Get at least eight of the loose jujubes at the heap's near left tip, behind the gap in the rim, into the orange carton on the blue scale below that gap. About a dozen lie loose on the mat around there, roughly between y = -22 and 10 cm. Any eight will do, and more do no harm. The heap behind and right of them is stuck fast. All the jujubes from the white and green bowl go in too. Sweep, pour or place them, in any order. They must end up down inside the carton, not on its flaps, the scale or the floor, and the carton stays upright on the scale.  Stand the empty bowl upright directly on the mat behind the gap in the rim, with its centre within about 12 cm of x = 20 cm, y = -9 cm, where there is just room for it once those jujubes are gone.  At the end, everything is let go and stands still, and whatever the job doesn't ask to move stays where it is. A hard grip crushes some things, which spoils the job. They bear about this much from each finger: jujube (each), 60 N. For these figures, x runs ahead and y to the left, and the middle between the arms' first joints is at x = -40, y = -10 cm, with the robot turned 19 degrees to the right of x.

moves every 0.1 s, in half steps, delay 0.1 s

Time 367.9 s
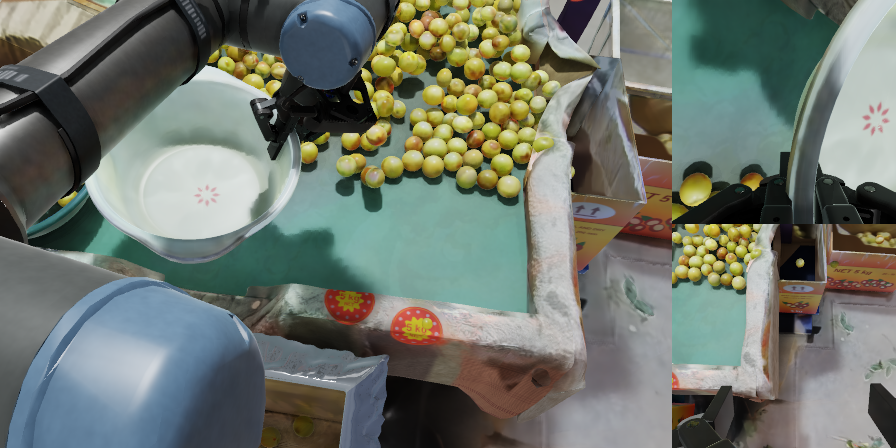C560 R601590296505589546599500490088 L483656363461591487414458471012

hold
hold
hold
hold
L499542504500502500490
L499624504498506500490
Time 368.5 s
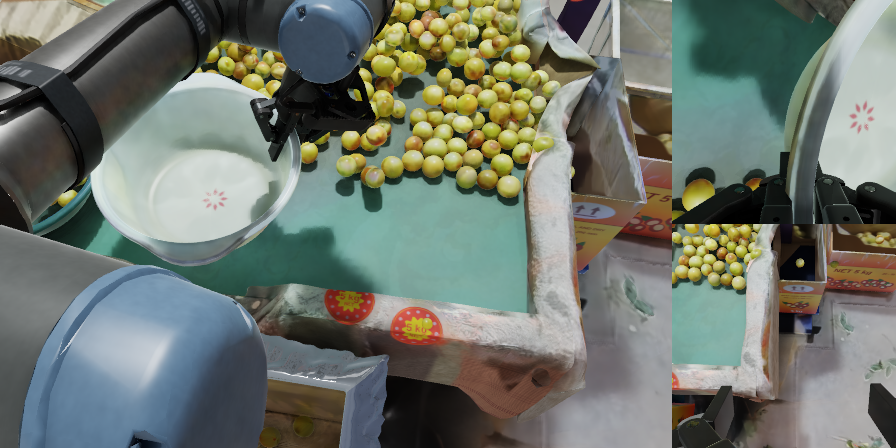C560 R601590296505589546599500490088 L483657364461591486414459471012

L498658500496506499490
L498604498
L500530500
hold
hold
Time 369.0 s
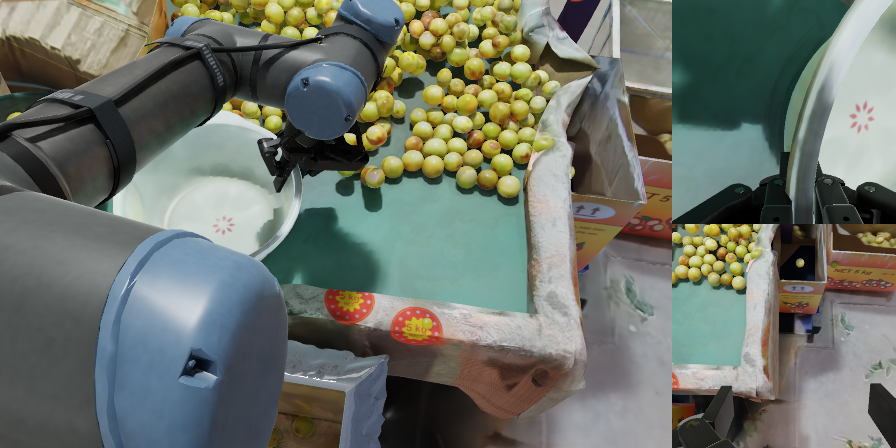C560 R601590296505589546599500490088 L483677364461591486413458474012

hold
L500502500500500500538
L500502500500500500538
L500500500500500500538
L500500500500500500526
L500500500500500500513
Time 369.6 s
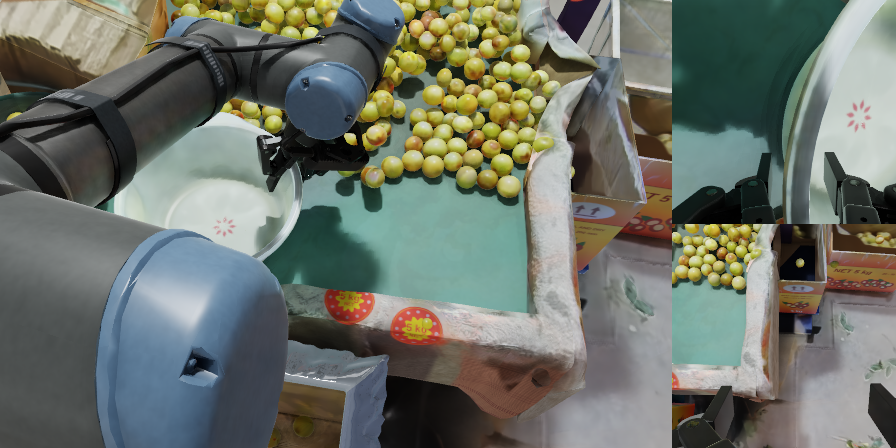C560 R601590296505589546599500490088 L483677364461591486413458474050

hold
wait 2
L507484505
L529442518
L552390526
L566356525
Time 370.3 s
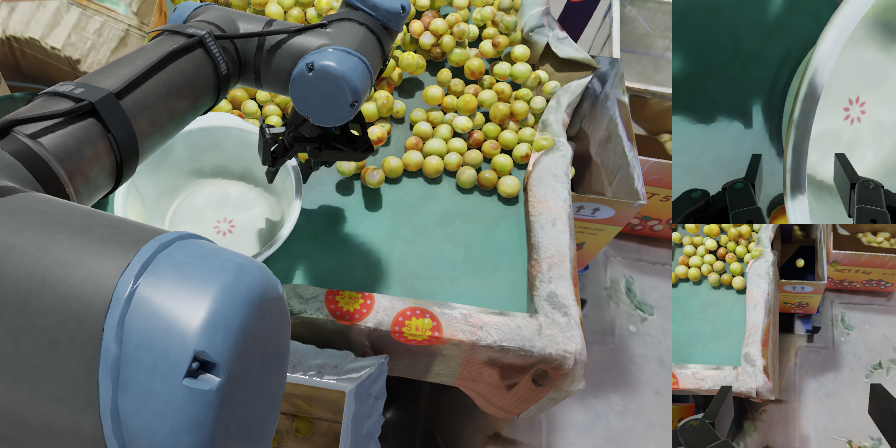C560 R601590296505589546599500490088 L488664367461591486413458474050

L560358514
L544398505
L520452500
L506488499
hold
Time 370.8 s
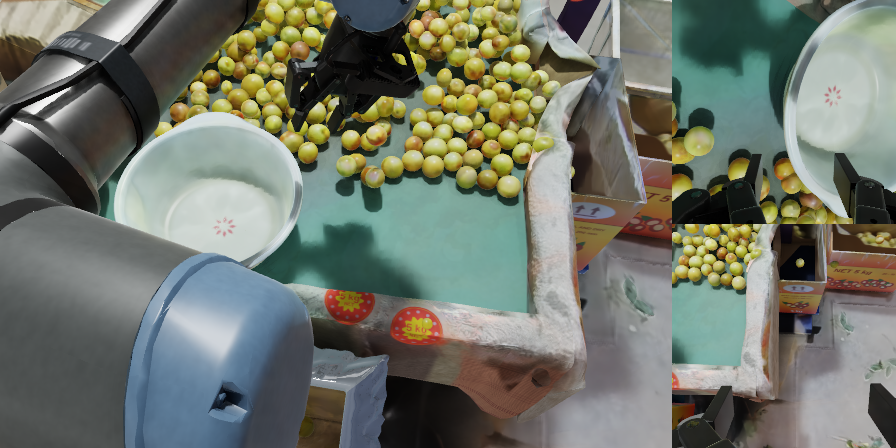C560 R601590296505589546599500490088 L495648368461591486413458474050

hold
hold
hold
hold
hold
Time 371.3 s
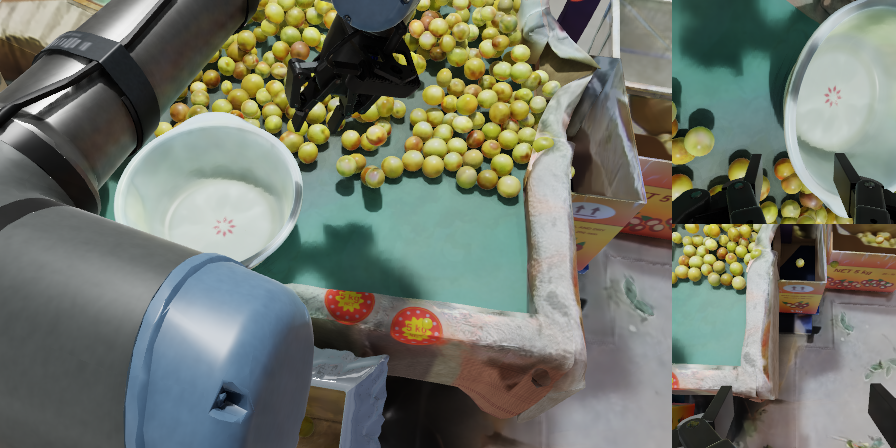C560 R601590296505589546599500490088 L495648368461591486413458474050

hold
hold
hold
hold
hold
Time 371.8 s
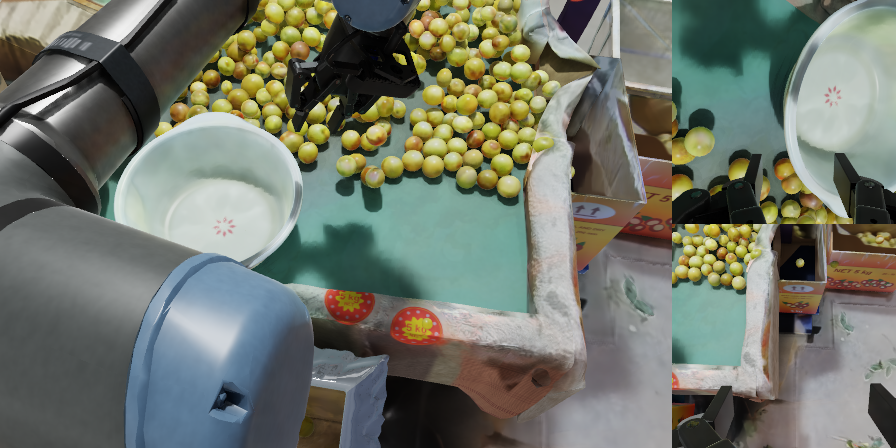C560 R601590296505589546599500490088 L495648368461591486413458474050

hold
hold
hold
hold
hold
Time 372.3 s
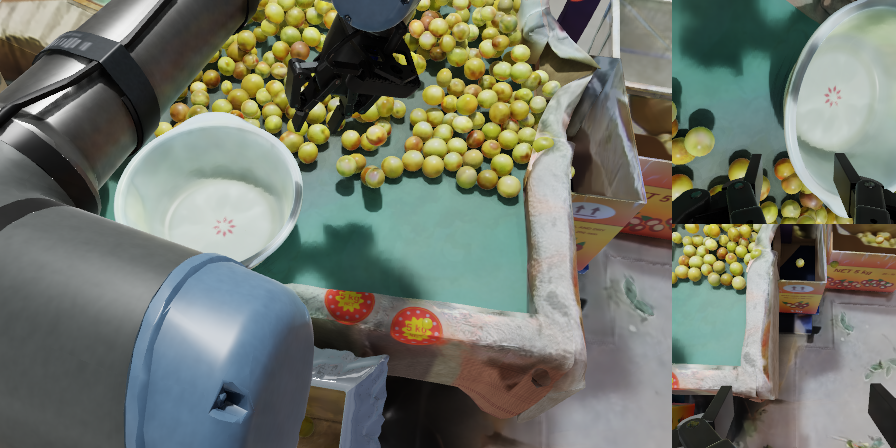C560 R601590296505589546599500490088 L495648368461591486413458474050

done
